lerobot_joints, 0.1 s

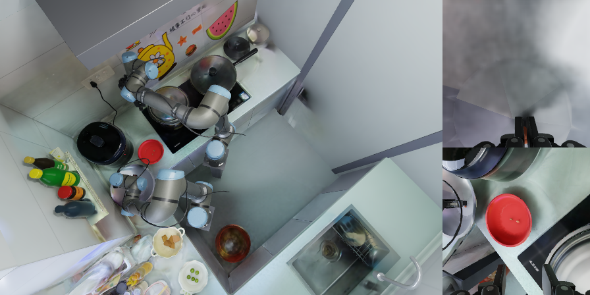R joints -103 -98 -81 -103 117 -23, 483 -332 349, -6 47 -88, 11 -87 -47, 40. L joints -85 -106 -122 -44 91 -2, 481 118 22, -1 0 -100, 12 -99 0, 6. Camera -124 130 1582, 6 -26 -96, -97 -24 0
{"right_j1.pos": -102.8, "right_j2.pos": -97.6, "right_j3.pos": -81.4, "right_j4.pos": -103.2, "right_j5.pos": 116.6, "right_j6.pos": -23.2, "right_grip.pos": 45, "left_j1.pos": -85.3, "left_j2.pos": -105.8, "left_j3.pos": -122.2, "left_j4.pos": -43.7, "left_j5.pos": 90.7, "left_j6.pos": -2.3, "left_grip.pos": 7}

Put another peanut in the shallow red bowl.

{"right_j1.pos": -102.8, "right_j2.pos": -97.6, "right_j3.pos": -81.4, "right_j4.pos": -103.2, "right_j5.pos": 116.6, "right_j6.pos": -23.2, "right_grip.pos": 46, "left_j1.pos": -86.3, "left_j2.pos": -101.2, "left_j3.pos": -120.6, "left_j4.pos": -49.9, "left_j5.pos": 90.7, "left_j6.pos": 0.1, "left_grip.pos": 7}
